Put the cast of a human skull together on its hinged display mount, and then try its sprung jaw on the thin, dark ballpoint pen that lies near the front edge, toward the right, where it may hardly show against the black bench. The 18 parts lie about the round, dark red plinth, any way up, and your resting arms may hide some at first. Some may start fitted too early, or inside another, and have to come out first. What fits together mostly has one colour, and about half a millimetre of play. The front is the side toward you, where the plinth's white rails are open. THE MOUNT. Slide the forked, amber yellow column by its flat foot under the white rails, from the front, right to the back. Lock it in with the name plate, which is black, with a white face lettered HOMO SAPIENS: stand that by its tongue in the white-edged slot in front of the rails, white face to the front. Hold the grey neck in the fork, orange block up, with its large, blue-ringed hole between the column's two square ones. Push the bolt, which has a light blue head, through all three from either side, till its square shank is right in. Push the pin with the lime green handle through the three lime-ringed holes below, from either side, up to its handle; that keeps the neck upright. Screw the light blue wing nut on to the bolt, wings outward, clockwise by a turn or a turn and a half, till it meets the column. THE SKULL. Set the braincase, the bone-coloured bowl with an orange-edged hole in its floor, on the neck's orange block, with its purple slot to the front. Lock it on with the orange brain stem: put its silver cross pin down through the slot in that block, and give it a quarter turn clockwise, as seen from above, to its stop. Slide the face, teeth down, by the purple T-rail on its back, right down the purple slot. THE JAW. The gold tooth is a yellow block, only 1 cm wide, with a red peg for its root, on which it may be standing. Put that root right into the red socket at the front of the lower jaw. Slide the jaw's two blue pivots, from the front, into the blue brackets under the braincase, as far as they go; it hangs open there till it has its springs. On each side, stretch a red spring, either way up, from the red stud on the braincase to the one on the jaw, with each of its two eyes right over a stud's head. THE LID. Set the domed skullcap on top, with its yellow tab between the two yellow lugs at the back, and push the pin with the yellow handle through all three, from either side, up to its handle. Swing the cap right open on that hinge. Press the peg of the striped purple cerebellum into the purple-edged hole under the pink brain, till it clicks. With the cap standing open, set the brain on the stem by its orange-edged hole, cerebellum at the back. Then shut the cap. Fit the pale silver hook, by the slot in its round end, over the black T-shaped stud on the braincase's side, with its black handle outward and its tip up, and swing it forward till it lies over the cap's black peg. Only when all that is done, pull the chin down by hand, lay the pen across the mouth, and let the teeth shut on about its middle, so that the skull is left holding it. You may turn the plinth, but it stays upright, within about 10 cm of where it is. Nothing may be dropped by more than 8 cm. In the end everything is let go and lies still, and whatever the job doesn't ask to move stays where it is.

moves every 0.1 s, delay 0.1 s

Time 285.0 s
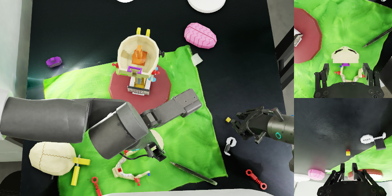C572 R558711301462586535434502425016e634605242 L505697284522597515552501414072e413615278

hold
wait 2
R499503501 L501503500
R497506502499499500500 L501507500
R497506501 L501507501
R497505502 L500507501
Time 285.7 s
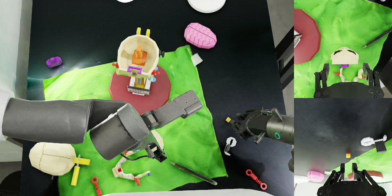C572 R558713301462586534435501424016e634605243 L506699284522596514551501414072e414615278

R497506502 L501507502499500500500
R497506502 L500507501
R498505501 L500506502
R498505501 L500506502
R498505502 L500506502
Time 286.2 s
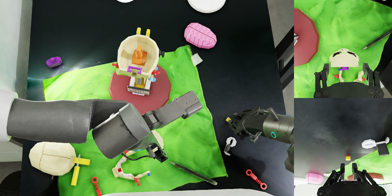C572 R557716302462586534435501424016e633606246 L507701284522597513551500414072e415617278

R498504501 L500505502
R498503501 L500505501
R498503501 L500505502
R498504502 L500505501
R498504502 L501504502
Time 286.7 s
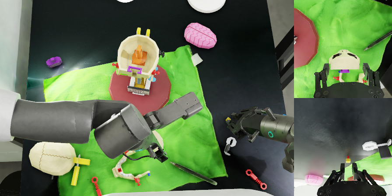C572 R556717303462586534435501424016e632607248 L507704284522597513551500414072e415618278

R498503501e499505500 L501504502
R498503501e500505500 L500504502
R498503502 L500505501
R498503503 L500505502
R497502503 L500505502
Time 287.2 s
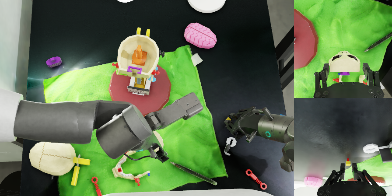C572 R556719303462586533435501424016e631609249 L507705285522597513551500414072e416619278

R498503502 L500504502
R499502501500500501484 L500503501500500500460
R499500501499500501484 L500501501500500500460
R500500501500500500492 L499501501500500500460
R500500501500500500492 L499501501500500500460
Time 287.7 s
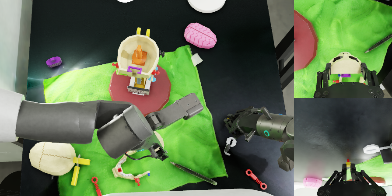C572 R555720304462586533435500424009e631609250 L508706285522597513551500414063e416620279

R500500501500500500492 L499501501500500500460
L499501501
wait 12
R499494500 L499495501
R498488499500499500492 L498489501
R497484500501499501492 L500484502
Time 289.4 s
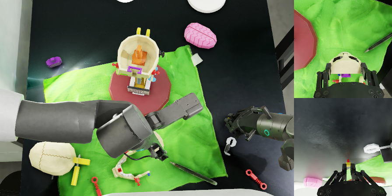C572 R555719303462587532435500424009e631609250 L507706284522597513551499414063e416619278

R498487501 L501486503
R495489499501497503492 L500488505502505499490
R491489497502495504492 L499488506503510498490
R490489497502495504492 L499487507503511498490
R492492496501497503492 L499490505502507499490
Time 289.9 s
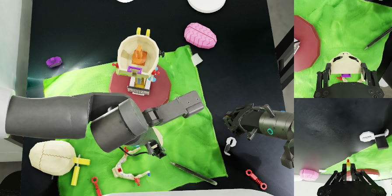C572 R552713303457584532439499421009e632607247 L507700286525596512543500410063e414615278

R492493497501497503492 L499491505502508499490
R490492495502495504492 L499491504502511499490e496481501
R488491495502494505492 L497490505502511499490e497475502
R492494496501496504492 L497492505503508500490
R492494496501496504492 L497492505502508500490
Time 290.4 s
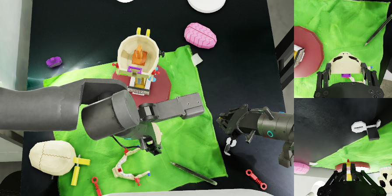C572 R547709301449580530446497416009e633606245 L506697288528595510527502404063e412609278

R491493495502495504492 L498491503501511499490
R489492495502494504492 L496491506502511499490e499475500
R492494496501496503492 L497493506502507500490e501476502
R492493496501496504492 L497493507502508500490
R489492495502494505492 L498492505502511499490
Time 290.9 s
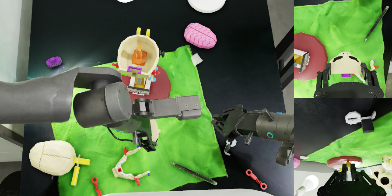C572 R543707299442577527453496412009e633606245 L505694289530595507513503401063e411601278

R489492495502494505492 L497491506502511500490
R493495497501496503492 L497493506502508500490
R493494497501496503492 L498493506502508499490
R490492496502494504492 L498492505501510499490
R488492495502494504492 L497491507502511500490
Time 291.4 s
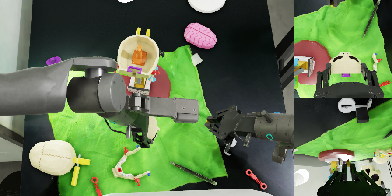C572 R538703297433571523463495407009e633606245 L504690290533594502492505400063e411593277

R492495497502496503492 L498493506502508500490
R491494497502495504492 L499493504501508500490
R490493495501494504492 L499492505501511499490
R489492494501494504492 L498491507502512499490
R492494497502496503492e500504499 L498493506502508500490
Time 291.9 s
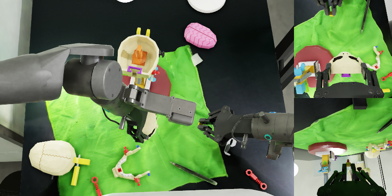C572 R532699294427566518472495404009e633606246 L503687292534594497474506404063e412587277

R491494497502496504492 L499493504502508500490
R490493495502495505492 L499492504501510500490
R489492495502494504492 L498491506501511500490
R492494496501495503492 L499494506502508499490e499499499
R491494497501495503492 L498494505502508499490e498500499
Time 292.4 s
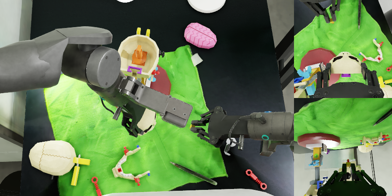C572 R527696292421560513481496402009e632608247 L502684293533594493458508409063e413583277

R490493497502494504492 L499492503501511499490
R488491496503494505492 L499490506501512500490
R492494497502496503492 L499493505501508500490
R492494495501495503492 L499494505502508500490
R490492495502494504492 L498493504501510500490
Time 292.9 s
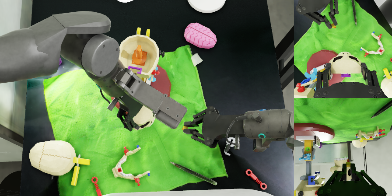C572 R523693291417555507490498400009e631608249 L501681295532594489443509418063e414581276

R488492496502494505492 L498491505501512500490
R492494497501495504492 L499493505502508500490
R497498498 L499492505502511500490e501501501
L497489505501517500490e503502502
L499487507502519499490
